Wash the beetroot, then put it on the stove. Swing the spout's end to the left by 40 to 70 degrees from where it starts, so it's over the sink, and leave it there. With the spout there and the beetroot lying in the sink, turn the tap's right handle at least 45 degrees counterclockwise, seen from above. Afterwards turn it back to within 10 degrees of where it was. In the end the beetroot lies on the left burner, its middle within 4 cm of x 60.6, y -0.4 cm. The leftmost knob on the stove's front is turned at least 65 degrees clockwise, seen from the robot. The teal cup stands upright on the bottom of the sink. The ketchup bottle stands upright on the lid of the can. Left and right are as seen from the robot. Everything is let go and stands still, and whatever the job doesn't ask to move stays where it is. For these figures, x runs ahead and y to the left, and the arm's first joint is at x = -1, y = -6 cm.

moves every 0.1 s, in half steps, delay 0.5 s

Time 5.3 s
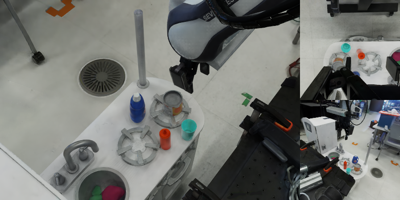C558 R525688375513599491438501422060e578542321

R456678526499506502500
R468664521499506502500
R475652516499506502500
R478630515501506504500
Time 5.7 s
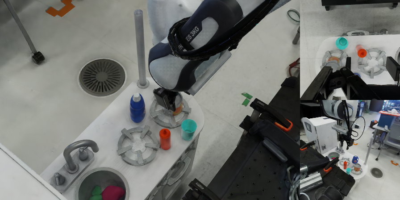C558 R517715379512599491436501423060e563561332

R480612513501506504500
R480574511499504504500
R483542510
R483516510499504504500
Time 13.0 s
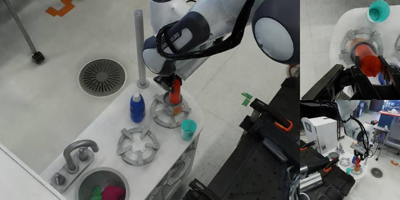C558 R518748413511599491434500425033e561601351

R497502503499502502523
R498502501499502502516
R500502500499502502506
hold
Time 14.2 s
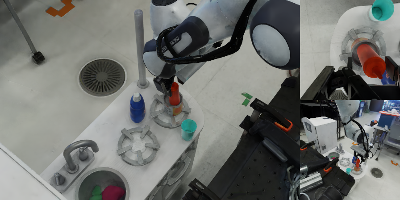C558 R518751414511599491434501425056e562604352

hold
hold
R499470502
R499440502
R500410500
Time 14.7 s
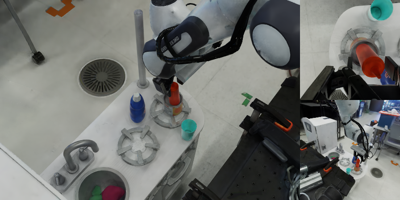C558 R517751414511599491434500425056e562604352

R503386495
R496396474
R489414456495500497500
R461444428496484499500
R435470409498470501500
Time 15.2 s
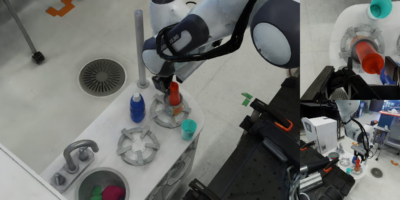C558 R516749415510599491433500425056e562603352

R414486395502450509500
R403494396507436514500
R404496401508428517500
R407494406508424517500
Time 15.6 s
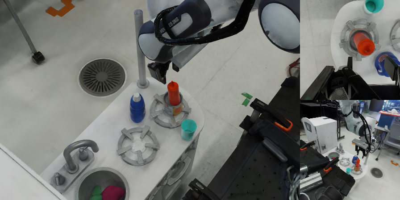C558 R512737416507599492434499425056e562594350

R406492409510424519500
R405494413510422519500
R403498413510422519500
R399504412510422519500
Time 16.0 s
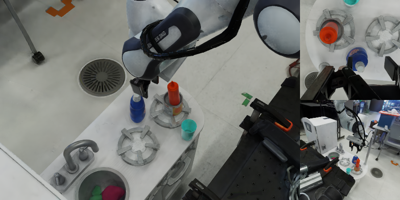C558 R496736401502600493452495412056e558591346

R398510416511424521500
R397514420511424521500
R413532438510438517500
R427548456509452513500
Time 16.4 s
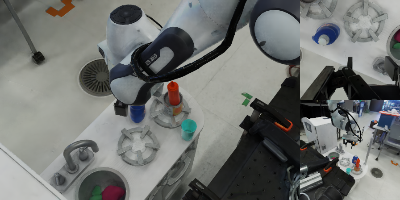C558 R479736387493600495488494401056e555591344

R448570478508470508500
R463584490507482504500
R471586499505488503500
R475582502506490502500
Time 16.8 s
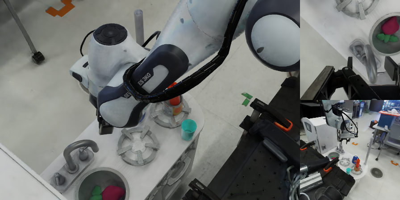C558 R463735373484598494525498403056e553595342

R481558503506492502500
R483536502506492502500
R487516501506494500500
R489506501506494500500
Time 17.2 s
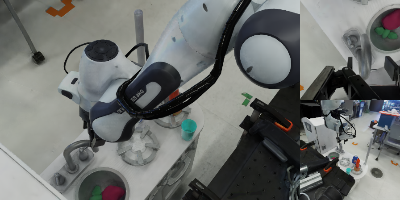C558 R457743368481598492538500407056e551604341

R492504498504492499500
R497504497505492497500
R499506496503494497500
R501506496
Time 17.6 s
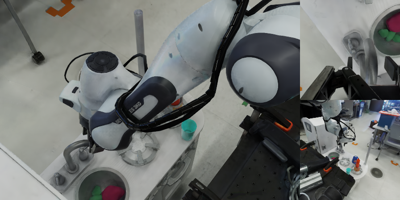C558 R455751368480598492539501408056e550613340

R504506499
R505504503
R505500505
R505500505
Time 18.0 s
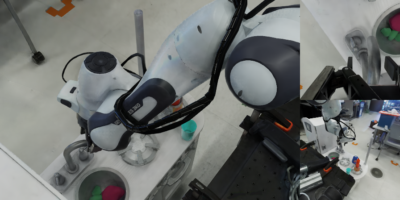C558 R453751369479598493540502408056e549614339

R503498503
hold
hold
hold
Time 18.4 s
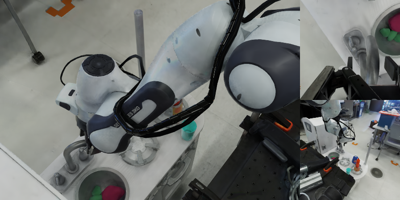C558 R453752368480598493541502409056e549615339

R501498498500500500470
R501498498500500500470
R502498501500500500472
R502498501500500500483
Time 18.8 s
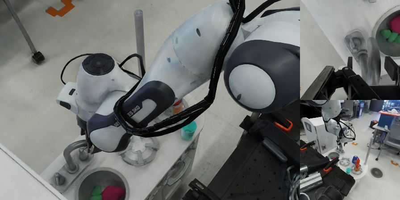C558 R454752369481598494541502409056e549615339

R502498501500500500493
hold
hold
hold
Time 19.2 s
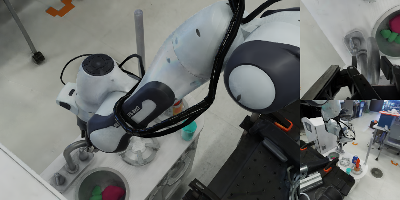C558 R454752368481598494542502409038e549615339

hold
hold
hold
hold
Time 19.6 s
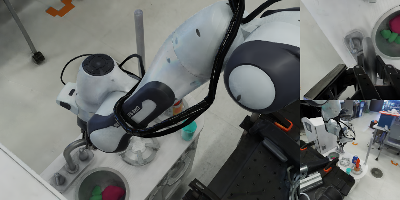C558 R454752368481598494542502409026e549615338

R502498492498512499500
R505498487496522499500
R507498481494534498500
R507496475492540500500
R505496474492542500500
R505496472492542500500
R505496474492542498500
R505496474492542498500
R503494474492544500500
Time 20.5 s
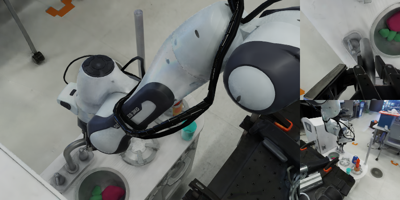C558 R454752367481598494533500406026e548614338

R503494474494544500500
R501496473494544500500
R501496471492544498500
R499496471492544498500
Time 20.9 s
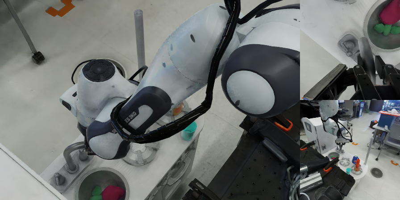C558 R455753364481598493515496401026e547612336

R499496473492542498500
R496496474492542500500
R496496474492544500500
R496498476492544500500
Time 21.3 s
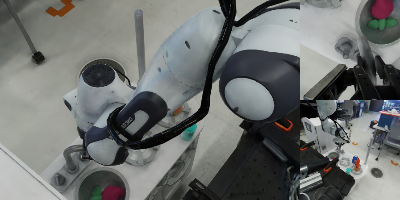C558 R455752361481598494494492400026e545610334

R494498476492544498500
R494498474494542498500
R492498473494542498500
R495498480496530501500
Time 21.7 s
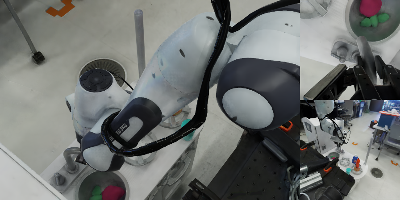C558 R454752358481598493475489404026e543609331

R497498487496520501500
R502500492498512501500
R503500497498508501500
R503500495499506502525
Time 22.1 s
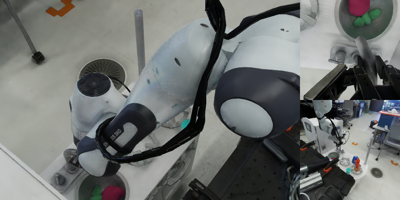C558 R453752355481598494456486411026e542608328

R503500495499506502525
R503500495499506502522
R502500494498504499513
R500498494
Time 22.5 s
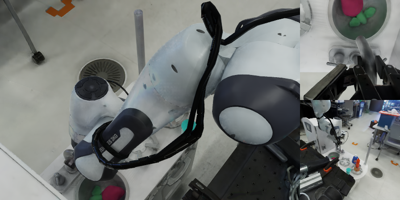C558 R452752353481598494449485415026e541608326

R499498496
hold
hold
hold
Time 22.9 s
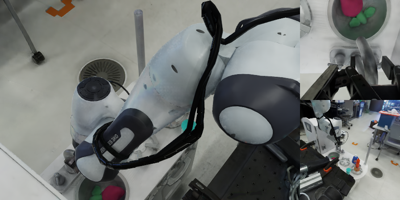C558 R453752353480598494447484417049e541608326

hold
hold
hold
hold
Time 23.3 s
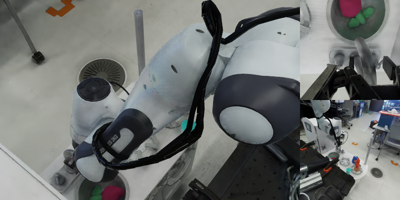C558 R453752353480598494446484417051e541607326

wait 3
R506472502
R511444505
R516428508502496501500
R522420512504492501500
R526442521510476501500
R527468530516462500500
R530494545526444503500
R527510555532430504500
R523516562536422505500
R516520564537420508500
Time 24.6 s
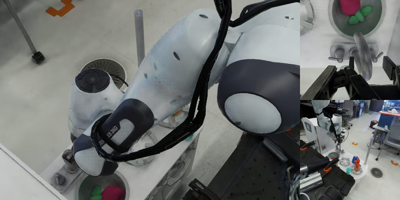C558 R453743354480598495448485416051e541600326

R502532556537418508480
R492548547537416508480
R478566536537416510482
R467580531537416510493
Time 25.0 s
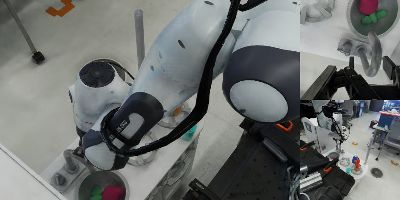C558 R458741360482598500471495404051e542596328

R459586531536418511500
R455588532536420511500
R451586531530434512500
R447586530524446510500
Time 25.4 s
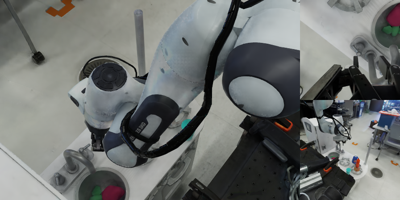C558 R461744368479597510511512401034e544599330

R445582527516464510500
R444580525512476511500
R454562517506486510500
R463542513504492509500
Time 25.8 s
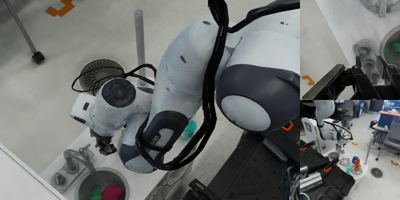C558 R460754371474595515547526416030e544610331

R472524511504494509500
R479514509502494507500
R484510506502494507500
R486510505501494504500
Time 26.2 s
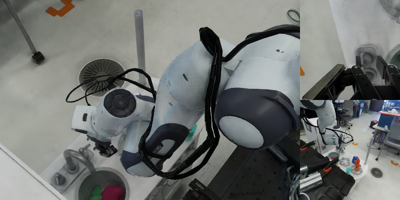C558 R456764374470594517560533427030e546624331

R488508505501496504500
R490504506
R491500504
R493496502
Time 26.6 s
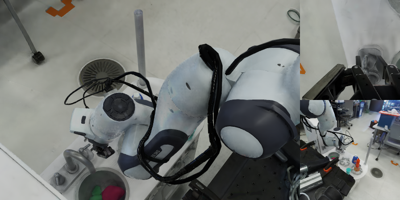C558 R453767375468593518560534428030e547631331

R494496498
R499496498
hold
R503500497
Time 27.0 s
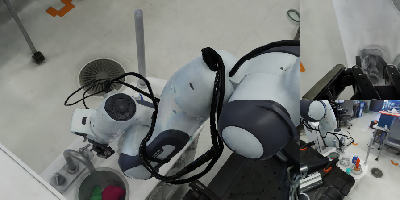C558 R452769375466593517561535429030e549634331

R503500497
R503500497
R503500497
R503500497
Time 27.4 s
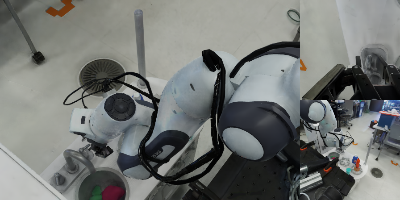C558 R451768376465592518561536429030e549635331

R503500497
R503500497
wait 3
R501496502
R501496502
R498504501500500500489
R496510501500500500489
R491516502500500500490
R487522503
R484520504
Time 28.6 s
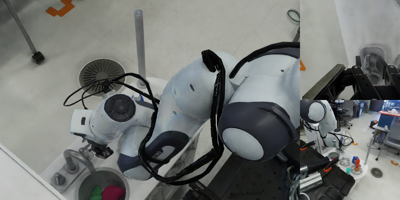C558 R451769375466592517561536429030e549635331

R486518505
R486514507506488502494
R485512511510476501494
R480508511517458496500
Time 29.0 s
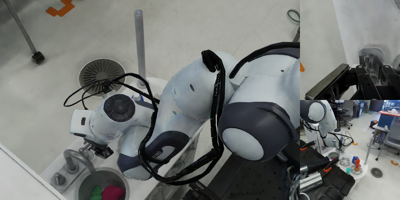C558 R452769375467593517561535429019e549635331

R479506515522448495500
R479506515524442494500
R480506513524440494500
R477504502526438494500
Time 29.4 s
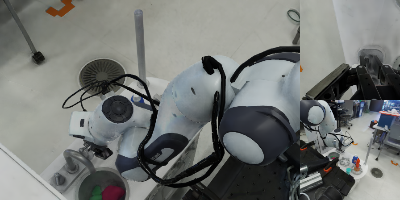C558 R451771375467593517564535432016e550637330

R474502495526436494500
R474500497526436494500
R479500503526436494500
R481502501527436492500
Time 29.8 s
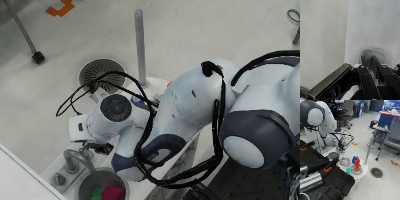C558 R450771376467593517581537454013e550639329

R481502501527438492500
R483504502524446494500
R487506503520452495500
R488508505513470497500
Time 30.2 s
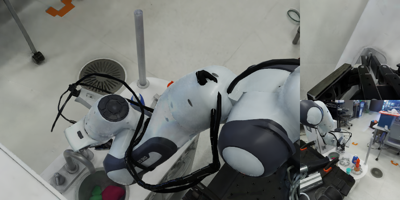C558 R448770375466593517593536488013e548639327

R492508506508484500500
R492508506506494502500
R493508504
R493508504
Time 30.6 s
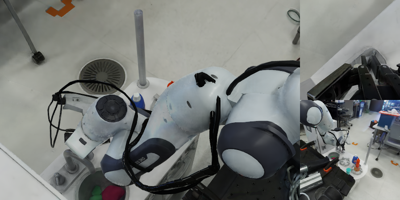C558 R446769374465592517593531522013e548639326

R493508504
R495508505
R495506505
R497504503
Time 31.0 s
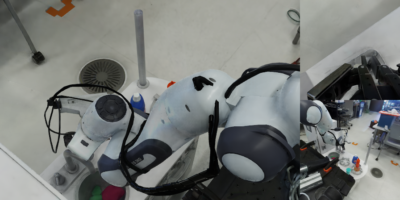C558 R446768375465592518590528532013e547640325

R499504502
R506508500493514502500
R513514497486526505500
R517518496480544507500
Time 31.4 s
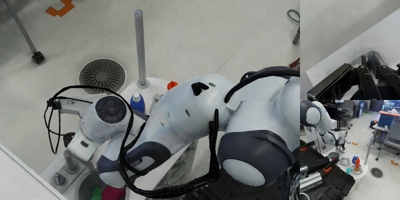C558 R445769375464592518590528533013e548641324

R520520495475558508500
R520520495473564509500
R520518495473568509500
R523518500473568509500
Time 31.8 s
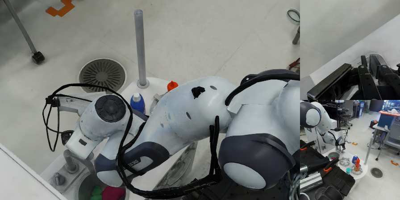C558 R443768376463591519590531530013e548642323

R526520503473570509500
R529520501473570509500
R530518497473570509500
R528516495475562508500
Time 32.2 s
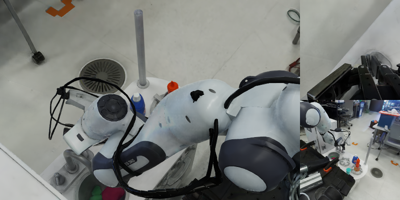C558 R444769376463591518593537501013e548643323

R527514492478552505500
R529514493483542504500
R500500500500500500500
hold
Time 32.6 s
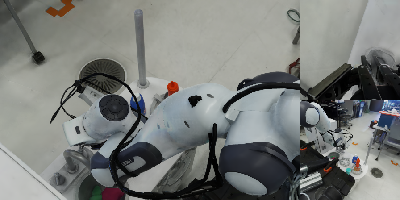C558 R446770377463591518584541465013e547643322

R504504499
R511510497
R513512497
R515512500e500500500
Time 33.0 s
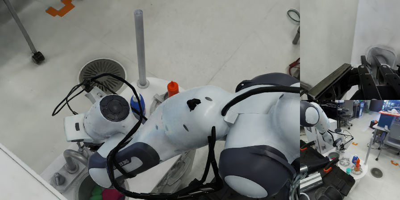C558 R446769377463591518579541454013e547643321

R515512500e500500500
R513512497
R509508498
R504504499
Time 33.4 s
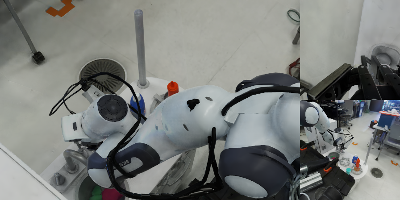C558 R444768377462591519579542455013e547643321

hold
Re497500495
Re496500493
Re496500493
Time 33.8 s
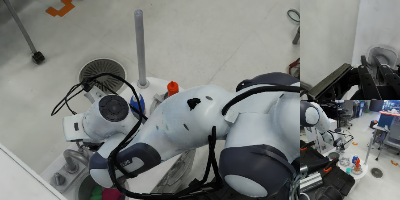C558 R446770377463591518578541453013e547643321

Re496500491
R499484502
R501468502
R504464493497492503500
